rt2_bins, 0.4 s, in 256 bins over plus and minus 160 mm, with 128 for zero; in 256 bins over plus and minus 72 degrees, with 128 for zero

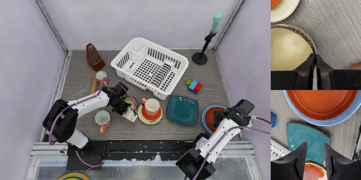R 127 -383 137, 32 -25 -92, -93 11 -35, 33. L 205 100 61, -8 -40 -91, -81 56 -17, 5. Camera -168 14 966, 50 2 -87, 0 -100 -2

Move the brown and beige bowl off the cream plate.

0 128 128 128 128 128 128 158 128 128 152 128 128 128 255
